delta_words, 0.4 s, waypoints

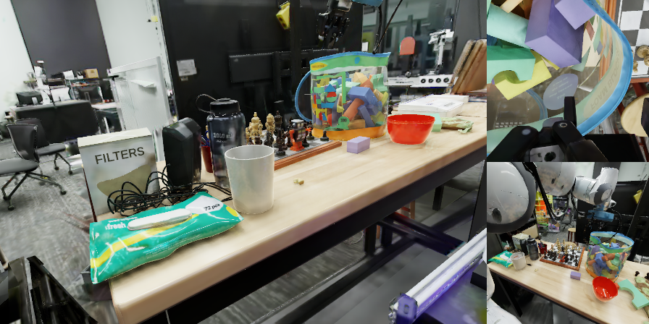R 301 -66 1028, -24 94 25, -82 -6 -57, 51. Camera 271, -3 32 95, 100 8 0

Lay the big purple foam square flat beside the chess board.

R right 17 down 30 away 41 tipnear 5 ccw 14 tipleft 3 open 1
